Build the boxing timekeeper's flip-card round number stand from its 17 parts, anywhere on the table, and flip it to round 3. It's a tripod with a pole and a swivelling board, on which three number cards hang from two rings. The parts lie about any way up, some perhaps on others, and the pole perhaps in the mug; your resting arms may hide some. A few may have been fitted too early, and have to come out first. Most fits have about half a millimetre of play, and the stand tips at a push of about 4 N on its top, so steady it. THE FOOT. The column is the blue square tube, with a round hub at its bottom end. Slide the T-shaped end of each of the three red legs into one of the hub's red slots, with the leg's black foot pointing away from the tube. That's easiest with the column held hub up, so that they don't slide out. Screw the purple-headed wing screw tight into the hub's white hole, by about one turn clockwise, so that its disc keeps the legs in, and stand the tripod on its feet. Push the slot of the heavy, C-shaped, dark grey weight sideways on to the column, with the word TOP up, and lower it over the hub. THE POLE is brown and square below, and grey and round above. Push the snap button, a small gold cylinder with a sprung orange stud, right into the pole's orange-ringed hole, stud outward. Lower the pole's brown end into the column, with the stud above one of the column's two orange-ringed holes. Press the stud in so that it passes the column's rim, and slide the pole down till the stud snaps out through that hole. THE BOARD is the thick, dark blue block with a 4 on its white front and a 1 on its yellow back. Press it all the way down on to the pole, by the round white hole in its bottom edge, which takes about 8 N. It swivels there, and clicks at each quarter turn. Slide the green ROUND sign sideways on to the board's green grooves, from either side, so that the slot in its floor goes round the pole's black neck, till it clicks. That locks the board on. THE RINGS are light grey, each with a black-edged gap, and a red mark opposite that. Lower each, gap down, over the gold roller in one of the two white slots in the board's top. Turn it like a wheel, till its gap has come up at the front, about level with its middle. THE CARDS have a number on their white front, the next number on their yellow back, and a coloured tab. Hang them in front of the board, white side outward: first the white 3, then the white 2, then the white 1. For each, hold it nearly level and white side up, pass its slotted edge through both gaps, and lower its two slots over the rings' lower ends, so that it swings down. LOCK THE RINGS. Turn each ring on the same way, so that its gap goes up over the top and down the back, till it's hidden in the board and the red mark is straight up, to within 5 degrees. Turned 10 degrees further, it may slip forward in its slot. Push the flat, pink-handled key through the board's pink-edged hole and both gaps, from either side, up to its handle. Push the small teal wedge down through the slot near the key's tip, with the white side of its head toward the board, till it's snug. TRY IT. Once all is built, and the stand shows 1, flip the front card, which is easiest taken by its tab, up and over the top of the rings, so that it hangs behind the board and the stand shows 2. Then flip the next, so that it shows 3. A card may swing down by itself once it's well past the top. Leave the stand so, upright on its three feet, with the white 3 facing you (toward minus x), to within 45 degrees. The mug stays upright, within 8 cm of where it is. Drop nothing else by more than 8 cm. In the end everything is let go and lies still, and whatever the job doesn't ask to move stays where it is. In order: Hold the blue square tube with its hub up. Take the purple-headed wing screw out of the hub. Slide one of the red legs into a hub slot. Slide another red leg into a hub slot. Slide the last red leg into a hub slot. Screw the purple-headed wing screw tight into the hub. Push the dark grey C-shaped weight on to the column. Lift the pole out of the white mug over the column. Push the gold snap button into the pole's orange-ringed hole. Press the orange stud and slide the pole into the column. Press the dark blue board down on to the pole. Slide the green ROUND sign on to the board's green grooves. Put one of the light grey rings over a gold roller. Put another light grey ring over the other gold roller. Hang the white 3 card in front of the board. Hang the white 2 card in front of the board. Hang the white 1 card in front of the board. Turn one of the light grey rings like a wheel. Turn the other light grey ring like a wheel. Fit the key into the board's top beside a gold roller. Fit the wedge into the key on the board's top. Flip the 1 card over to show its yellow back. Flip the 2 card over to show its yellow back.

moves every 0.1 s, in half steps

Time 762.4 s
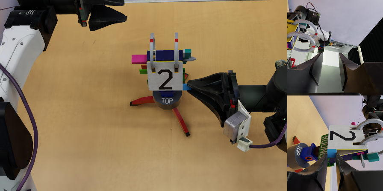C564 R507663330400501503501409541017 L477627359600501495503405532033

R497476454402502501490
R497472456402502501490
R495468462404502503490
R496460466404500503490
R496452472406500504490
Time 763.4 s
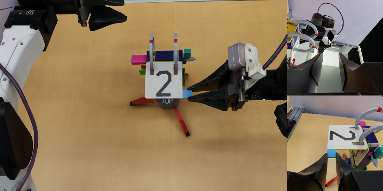C564 R506647321400501503503493600017 L477627359600501495503405532033

R502426498412500506490
R504426504414500506490
R503426514414498506490
R504434524412498506490
R504444532410498504490
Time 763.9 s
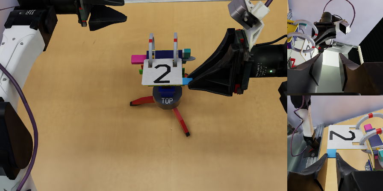C564 R507634323400499502502542591017 L477627359600501495503405532033

R504448536410500504490
R505446540412500504490
R505448544414500506490
R505452550414500506490
R508458556414500506490
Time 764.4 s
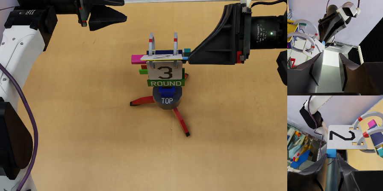C564 R507626331400498503500582557017 L477627359600501495503405532033

R508464560414500506490
R508466564416500506490
R506474566416500506490
R507480568418500506490
R507490568418500506490
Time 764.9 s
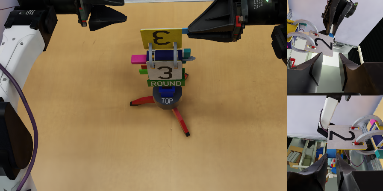C564 R507623343400498505498600509017 L477627359600501495503405532033

R509496568418500506490
R508504562426500505490
R508508558434500506490
R507514548458500505490
R507518542482500503490
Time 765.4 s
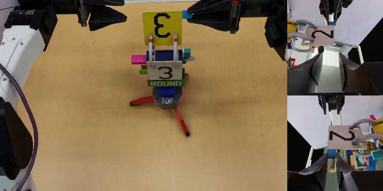C564 R508627354400498506496594465017 L477627359600501495503405532033

R504510528
R503500516506500502490
R504490506510500501490
R504484504512502501490
R504484504514502501490
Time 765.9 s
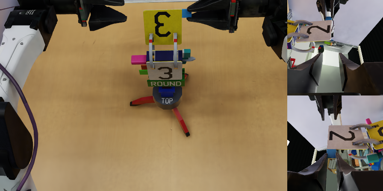C564 R508630357400498506496592461017 L477627359600501495503405532033

R504484504514502501490
R504488502512500501490
R504494502510500501490
R502500502506500500490
R500504502
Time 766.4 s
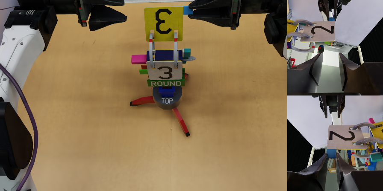C564 R509627357400497505496594467017 L477627359600501495503405532033

R498506502
R498506502
R498506502
R500504502
hold
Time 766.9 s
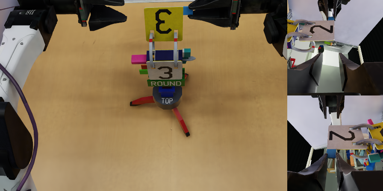C564 R509628357400498506496594467017 L477627359600501495503405532033

hold
hold
R500498500500500500517
R500498500500500500517
R500498500500500500515
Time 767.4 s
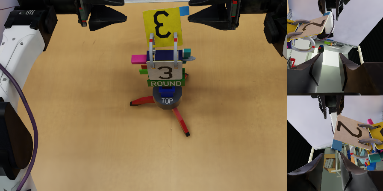C564 R509628357400498506496594466032 L477627359600501495503405532033

hold
hold
hold
hold
R510500497
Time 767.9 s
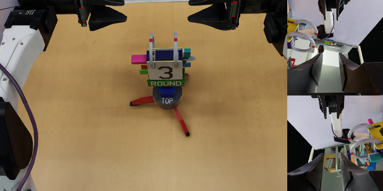C564 R509628357400498506496594466033 L477627359600501495503405532033

R518500495
R524500494
R524500492502498500500
R517500489
R513500489
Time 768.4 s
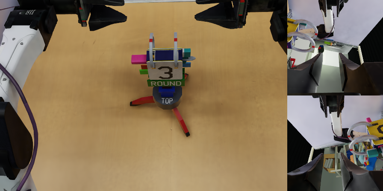C564 R512628357400498506496594467033 L477627359600501495503405532033

R515502489500498502500
R518502493498500502500
R516504493
R512502493
R505500492
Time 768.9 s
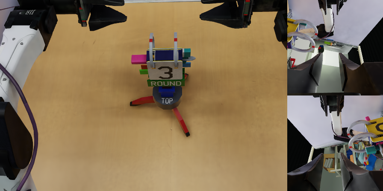C564 R515628358400498506496594467033 L477627359600501495503405532033

R501500490
R501500490
R501500490
R501498490
R501494492
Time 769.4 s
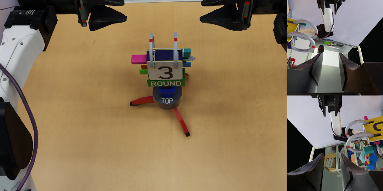C564 R515630357400498506496594465033 L477627359600501495503405532033

R501488492
R501486492
R500486494
R500488494
R500494498
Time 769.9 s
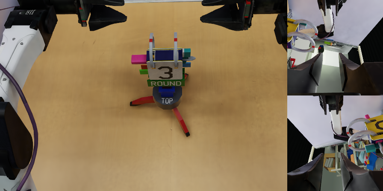C564 R515628356400498506496594467033 L477627359600501495503405532033

hold
hold
hold
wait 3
R524502504502524502540 L496496500502494500540
R549500507504550502540 L490490503506490500540
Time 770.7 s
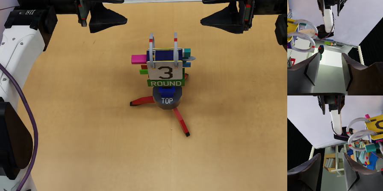C564 R516630356400498509495594465057 L477627359600501495503405532057

R586498494504576502540 L486492501506484500539
R613482486510594501513 L480498501504480502513
R619478476510594499508 L464502506500464500508
R615484474508590499500 L451502515500448500500
R587496482506568498500 L421510515498422500500
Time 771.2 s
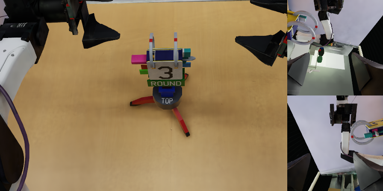C564 R536626347417497555479594473083 L471626353600501500501405531083

R565512488500548498500 L399504523500398500500
R538518503498530498500 L389504526500388500500
R521526513494518500500 L388504530500388500500
R509524517494510500500 L408510536498408500500
R507520518496506498500 L425520541494424498500
